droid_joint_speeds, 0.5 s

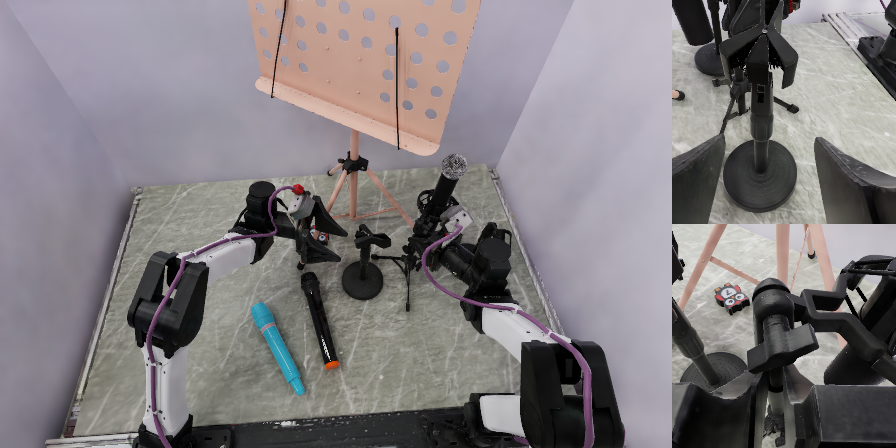R joints -3 79 28 44 -40 -5, 376 -219 185, 80 60 -8, 60 -80 1, 10. L joints -24 124 83 28 82 9, 377 -44 180, -27 -96 -2, -96 27 8, 66. Camera -84 -25 924, 57 -2 -82, -6 -100 -2

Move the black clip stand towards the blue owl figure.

[0.00, 0.00, 0.00, 0.00, 0.00, 0.00, 1.00, -0.05, -0.07, -0.19, 0.01, -0.26, 0.10, 0.30]
